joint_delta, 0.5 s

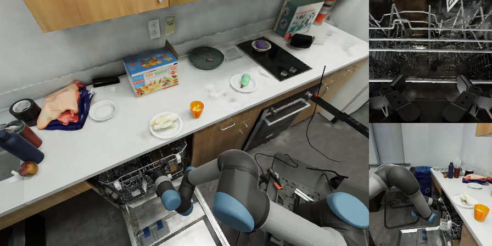R joints -173 -23 86 -209 -127 -157, 783 82 -137, 73 -51 -46, 58 82 0, 85. Camera 438 382 810, 27 -53 -80, -89 -45 0

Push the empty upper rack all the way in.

R465550401502515459499
